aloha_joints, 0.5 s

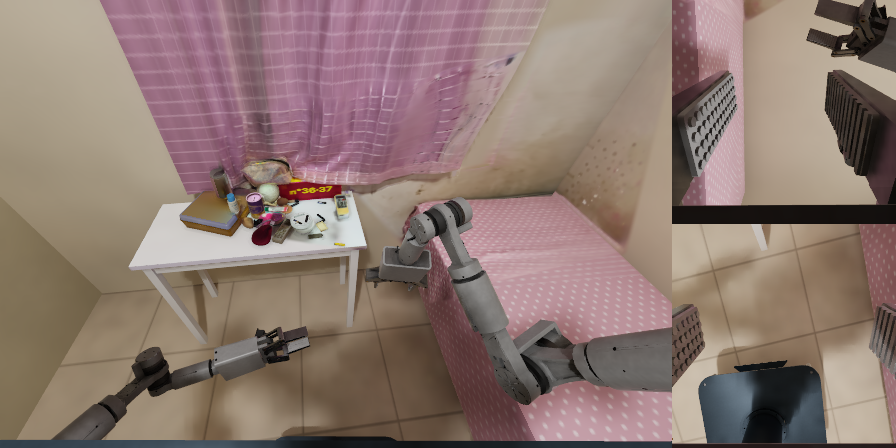R joints -66 109 82 -111 -8 114 32, 480 -151 205, 30 -3 -95, -12 -99 -1, 81. L joints 85 104 -85 -66 -112 57 29, 359 82 156, 32 -95 0, 0 0 100, 49. Torso joints 206. Base. Camera 58 0 825, 73 0 -68, 0 -100 0
[1.476, 1.817, -1.477, -1.148, -1.952, 0.989, 0.501, 0.61, -1.152, 1.906, 1.425, -1.933, -0.133, 1.993, 0.552, 1.00, 0.206, 0.000, 0.000, 0.000]

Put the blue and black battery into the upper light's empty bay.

[1.475, 1.817, -1.477, -1.148, -1.952, 0.989, 0.502, 0.60, -1.151, 1.905, 1.425, -1.933, -0.133, 1.994, 0.552, 1.00, 0.206, 0.016, 0.003, 0.004]
